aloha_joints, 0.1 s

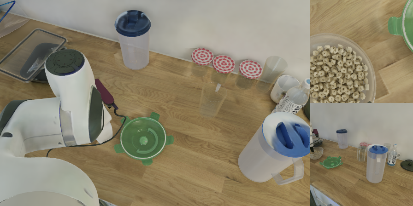R joints 6 -12 30 -135 11 133 104, 405 326 140, 8 15 -99, -48 -86 -17, 34. Camera 144 13 806, 51 19 -84, 35 -94 0
[0.110, -0.208, 0.531, -2.357, 0.193, 2.328, 1.812, 0.39]

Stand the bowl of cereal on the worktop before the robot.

[0.109, -0.196, 0.544, -2.344, 0.177, 2.335, 1.858, 0.39]
